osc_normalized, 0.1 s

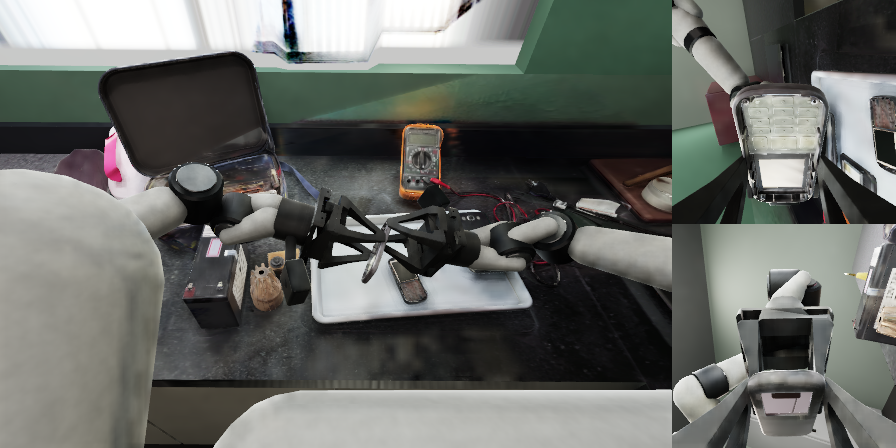R 391 -21 165, -1 96 28, 10 28 -95, 44. L 365 7 170, -12 -95 -29, 10 28 -95, 44. Base. Camera 66 59 523, 69 -1 -72, 0 -100 1

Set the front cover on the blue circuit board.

[0.000, 0.000, 0.000, 0.000, 0.000, 0.000, 0.13, 0.000, 0.000, 0.000, 0.000, 0.000, 0.000, -0.38, 0.000, 0.000, 0.000]
